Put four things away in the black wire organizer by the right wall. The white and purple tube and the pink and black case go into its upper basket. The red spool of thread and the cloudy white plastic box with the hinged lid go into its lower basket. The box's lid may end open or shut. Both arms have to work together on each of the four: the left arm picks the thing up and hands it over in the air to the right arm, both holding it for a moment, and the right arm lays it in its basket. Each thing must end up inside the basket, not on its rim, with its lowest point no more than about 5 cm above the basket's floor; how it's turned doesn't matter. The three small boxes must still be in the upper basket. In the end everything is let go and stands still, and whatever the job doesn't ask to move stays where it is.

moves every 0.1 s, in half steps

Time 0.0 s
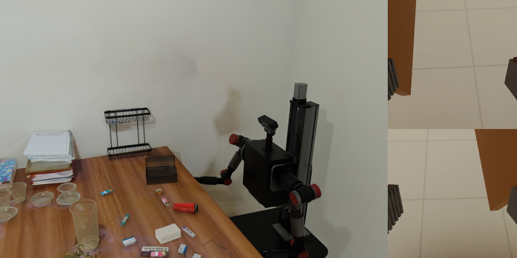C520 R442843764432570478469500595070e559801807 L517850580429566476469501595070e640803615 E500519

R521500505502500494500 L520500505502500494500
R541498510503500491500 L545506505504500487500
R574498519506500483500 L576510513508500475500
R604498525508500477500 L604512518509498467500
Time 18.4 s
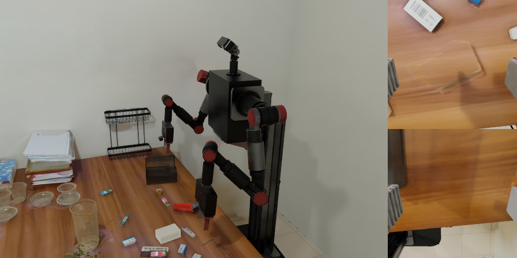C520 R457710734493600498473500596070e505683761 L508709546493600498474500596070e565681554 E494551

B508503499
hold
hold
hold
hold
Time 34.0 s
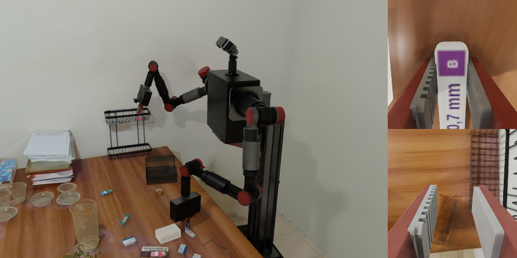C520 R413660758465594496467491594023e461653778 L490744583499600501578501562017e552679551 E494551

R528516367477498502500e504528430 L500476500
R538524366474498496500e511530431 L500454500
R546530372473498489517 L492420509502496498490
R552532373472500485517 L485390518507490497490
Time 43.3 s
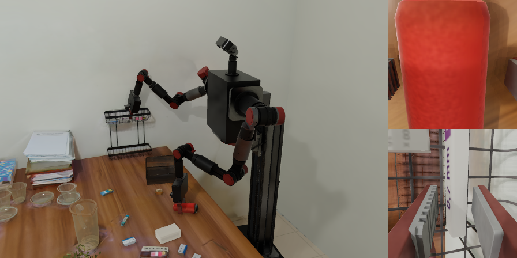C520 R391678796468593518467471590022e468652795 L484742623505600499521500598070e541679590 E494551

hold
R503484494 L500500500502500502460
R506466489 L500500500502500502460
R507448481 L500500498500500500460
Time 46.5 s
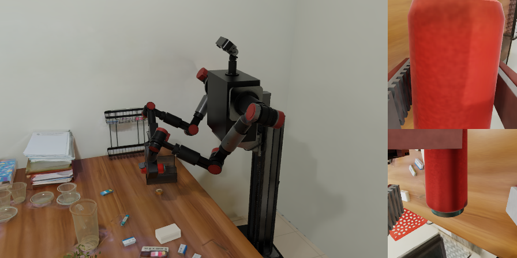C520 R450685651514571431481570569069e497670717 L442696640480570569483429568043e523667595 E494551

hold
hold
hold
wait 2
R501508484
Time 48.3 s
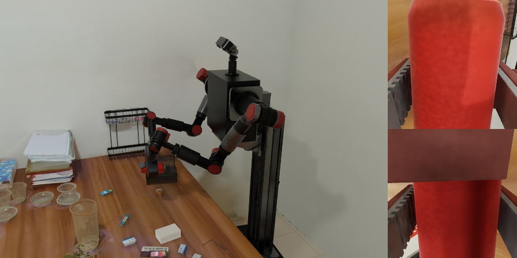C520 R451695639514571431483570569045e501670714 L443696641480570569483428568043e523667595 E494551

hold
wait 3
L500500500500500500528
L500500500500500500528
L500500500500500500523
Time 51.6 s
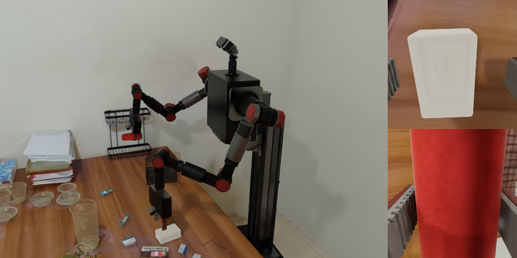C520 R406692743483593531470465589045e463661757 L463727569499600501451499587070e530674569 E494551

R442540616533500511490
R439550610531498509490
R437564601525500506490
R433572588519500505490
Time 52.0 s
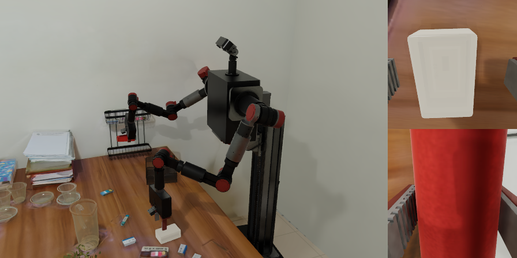C520 R394702763477584548472447580045e464662766 L463727569499600501451499587070e530674569 E494551

R435572576517498507490
R438572571515500507490
R455552551512500504490
R472534534508500501490
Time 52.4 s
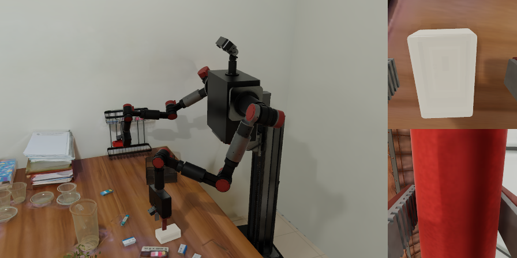C520 R381718780474577558474436572045e464661767 L463727569499600501451499587070e530674569 E494551

R485516516
R495502503
hold
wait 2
R498512510 L509510497500498500500
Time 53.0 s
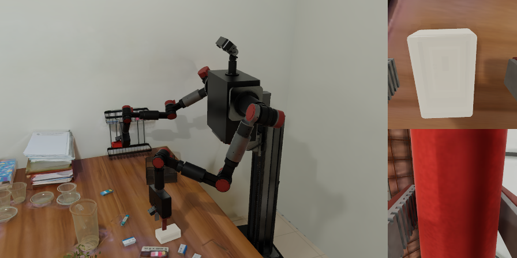C520 R380720781474576559474436572045e463661766 L463727569499600501451499587070e531675569 E494551

R495526519 L517522497500494500500
R492546533 L514540498
R491558545 L511552498
R493550541 L506544499
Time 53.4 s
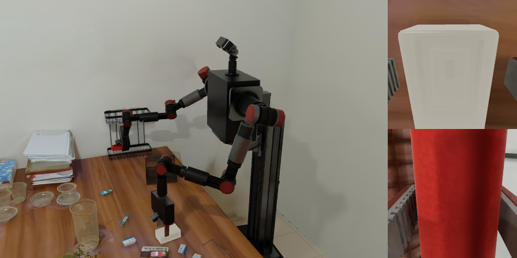C520 R378729788474576559474435572045e463661767 L466735569499600501449499586070e535677569 E494551

R493540529 L502534500
R494530521 L500530500
R495520515498498500490 L500528500
R499510508498498500514 L500516500
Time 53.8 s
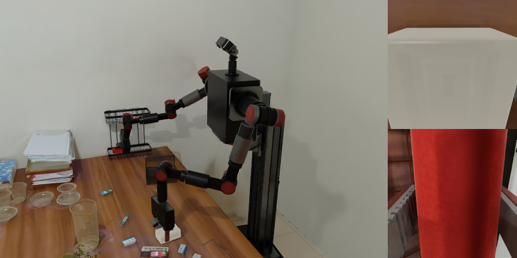C520 R377736792473577558474436572046e463660767 L466742569499600501449499586070e536677569 E494551

R502502502500500500510
R500500502500500500507
hold
hold
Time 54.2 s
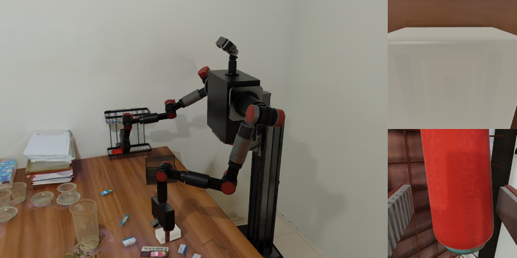C520 R377736793473577558474436572055e463660767 L466742569499600501449499586070e536677569 E494551

hold
hold
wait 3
R502484488 L500498500502498500460
R506470477 L500498500502498500460
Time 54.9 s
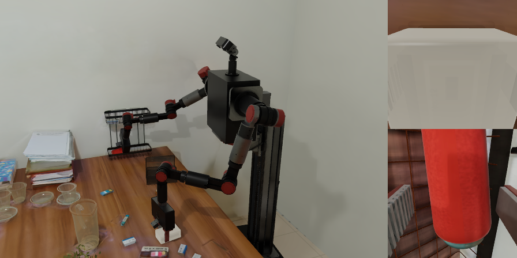C520 R377733791473577558474436572055e463661768 L466742568499600501448499586061e536677569 E494551

R510456463 L500500500500500500460
R510440453 L500500500500500500460
R527424436496502499500 L500498500500500500460
R541410422492502501500
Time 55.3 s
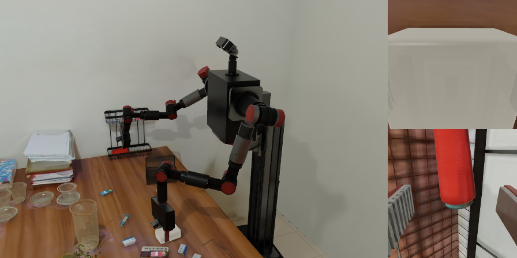C520 R381718780473578557475437574055e464662767 L466742568499600501448499586061e536677569 E494551

R558412420488502502500
R568418422483500503500
R570422418479500505500
R569424412475502506500
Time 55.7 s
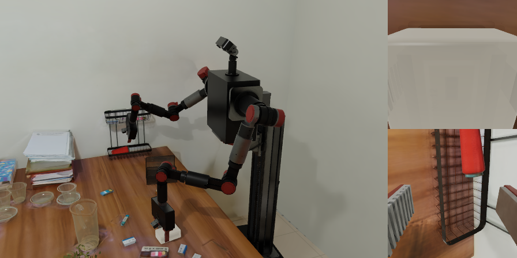C520 R395700761471584546477447582055e467664767 L466742568499600501448499586061e536677569 E494551

R567436404468502507500 L500478500
R566446397464502506500 L500454500
R567452389462502508510 L496420510502500502490
R564456385460502510510e524520441 L493392519506502503490
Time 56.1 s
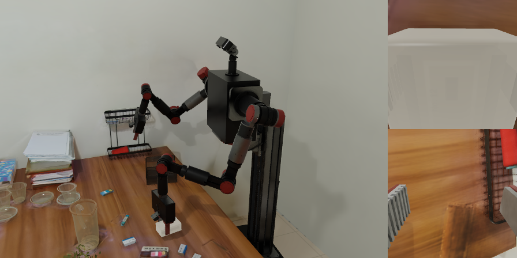C520 R410688738466592522481471594063e470667759 L466729569499600501448498586061e534676570 E494551

R564460385458502507505 L480400558517506507490
R564458383458502509500 L467416592526510512490
R566462381458502509500 L459436611532512515490
R566466383456502509500 L457452623536512516490
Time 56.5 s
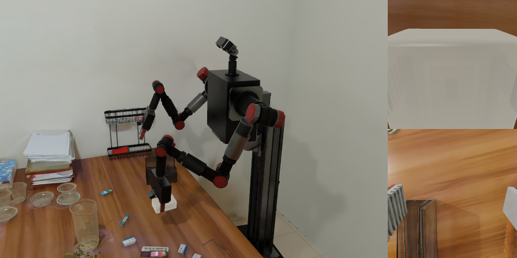C520 R423680713460591493484501599065e479672745 L459713589491597522456476587061e528673577 E494551

R567480379456500509500 L458456629536514516490
R569496378454500509500 L457456627536514516490
R571510380454502509500 L457456625536512516490
R571520380454502509500 L459456627536514516490
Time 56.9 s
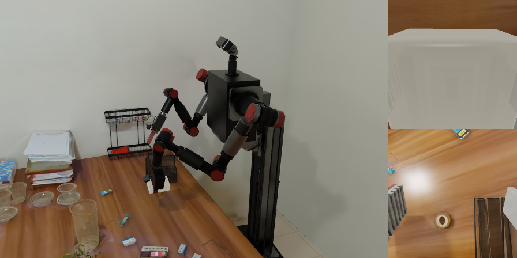C520 R437680687453580463485534593065e501679737 L450703617483586549470448580061e525671587 E494551

R572526382454502507500 L460458619534512516490
R572524384456502509500 L461460611532510513490
R567522390458502509500 L472470583525510510490
R562520397458502507500 L483478556517506507490
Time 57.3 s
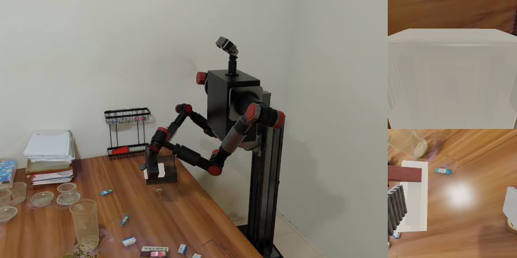C520 R451683661446559440482562577065e533683742 L443696638480572567481430569061e523668593 E494551

R549518423471500503500 L491490527508502503490
R533514451481500503500e557488513 L497496506
R516506476489502502500e534492506 L500498502
R507504495
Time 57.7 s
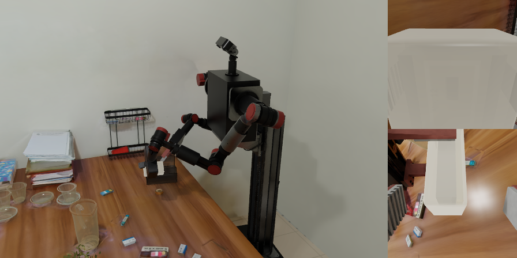C520 R458687652446551433482570569065e545681746 L442695640480570568482429568061e523667594 E494551

hold
hold
hold
R488504486
R476508472
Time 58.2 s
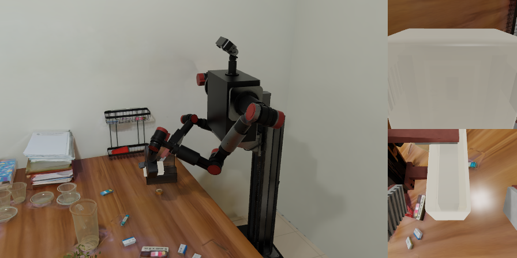C520 R456687650445551433482570569065e543681744 L442695640480570568482429568061e523667594 E494551

R466518458
R458528448502500500500
R466524458
R477518470
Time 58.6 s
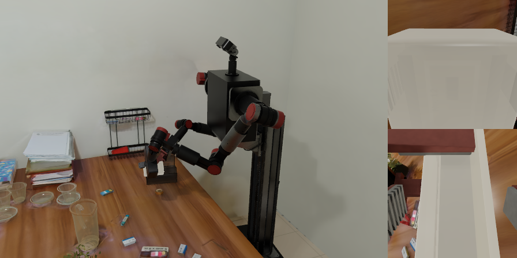C520 R449692642445551434482570569065e537681738 L442695640480570568482429568061e523667594 E494551

R488508486500500500460
R496500497500500500460
R500500500500500500460
R500500500500500500460
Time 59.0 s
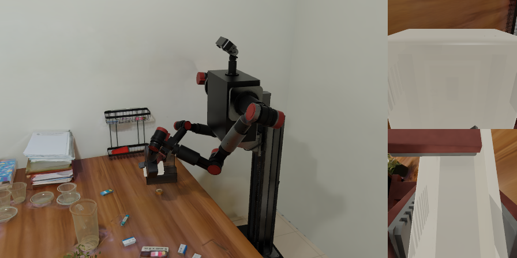C520 R448693640445551434482570569036e535681737 L442695640480570568482429568061e523667594 E494551

R500500500500500500465
R500500500500500500465
R500500500500500500465
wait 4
L500500500500500500514
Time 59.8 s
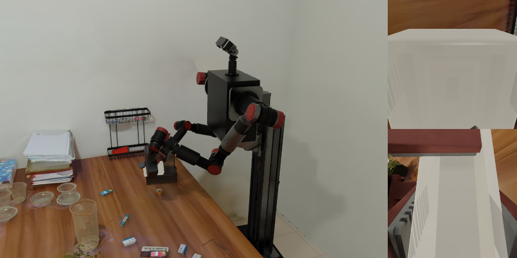C520 R448693640445551434482570569036e535681737 L442695640480570568482429568062e523667594 E494551

L500500500500500500510
L500500500500500500508
hold
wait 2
L504488488
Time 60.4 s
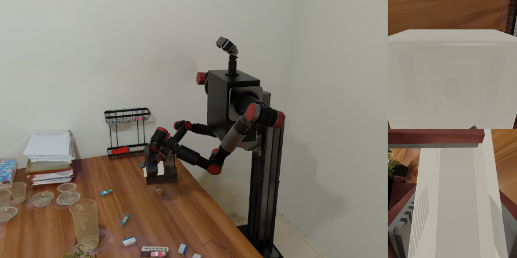C520 R448693640445552434482570569036e535681737 L443695640480570568482429568071e523667594 E494551

L506476477
L511458457
L515442444
R498496522504500501490 L516438440
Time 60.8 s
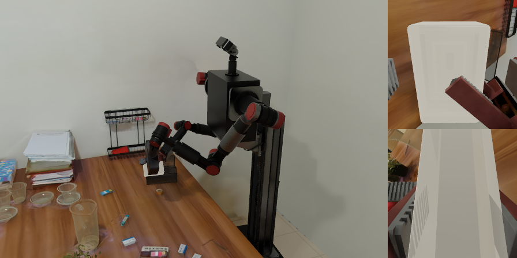C520 R448693641445552434482570569036e535682737 L445685631480570569482429568071e520666591 E494551

R497492542510498502490 L516438440
R492486576517498505490 L511454455
R491482604523498508490 L509468469
R488480620525498508490 L505484485
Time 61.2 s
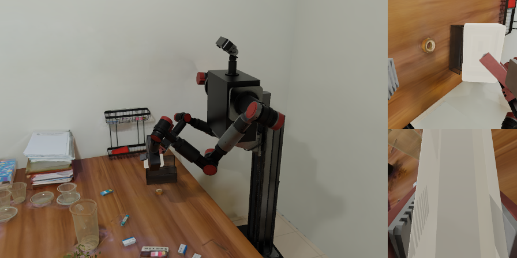C520 R446690655444557440479561577036e533683743 L448677622480570569482429568071e517664587 E494551

R487478626527500509490 L501496496
R489476630529498509490
R489478630529498509490
R487482630527500509490e474502557
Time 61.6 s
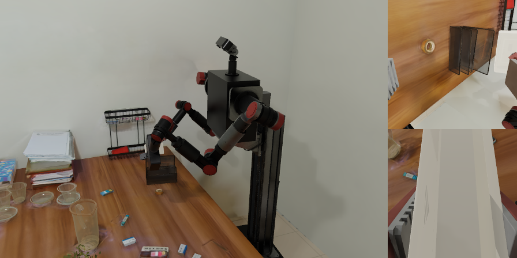C520 R444685687441566453474539588036e527684756 L448676622480570569483428568071e517664587 E494551

R488484632527498509490
R488498632527498509490
R488510632529498511490
R491524630529498509490
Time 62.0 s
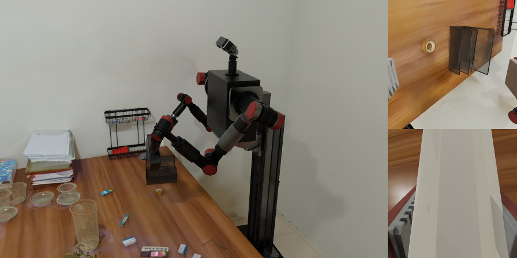C520 R441685715436569466470518594036e526682775 L448676621480570569483428568071e517664587 E494551

R489534628527498509490
R491538628527498509490
R493538629527498507490
R491538628527498507490
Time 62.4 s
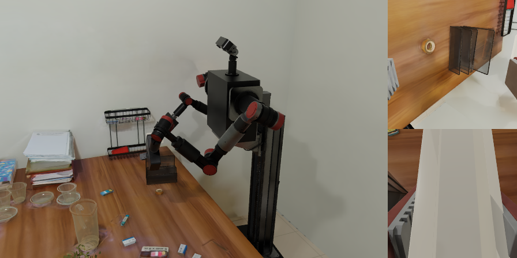C520 R438692743432570480468497595036e538670799 L448676621480570569483428568071e517664587 E494551

R489538628525498508490e568422576
R479540624525498506490e551430559
R470544619523500506490
R449544611521500506490
